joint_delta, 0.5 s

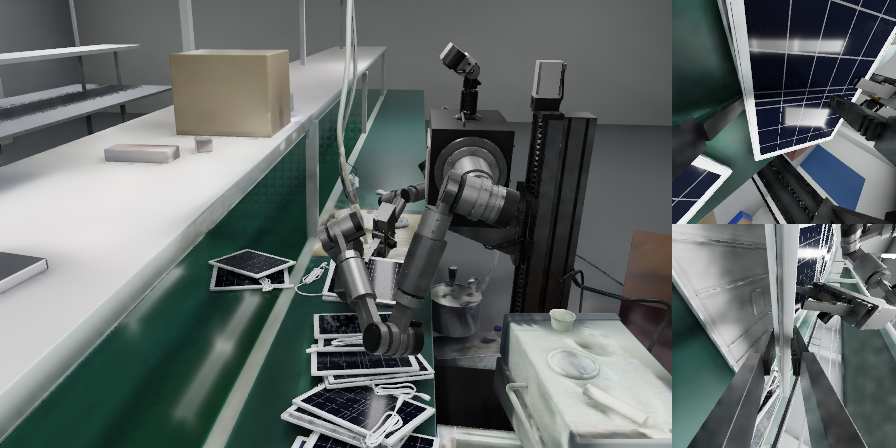R joints 119 -43 -146 -118 77 29 -128, 244 -72 66, 30 88 -38, -1 40 92, 14. L joints -107 -80 145 -120 -53 85 -68, 241 36 43, -24 -67 -70, 2 -73 69, 88. Camera 122 1425 728, 13 -93 -34, -99 -14 0

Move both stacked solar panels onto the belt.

R499502506494498506506486 L494516482480476508502501
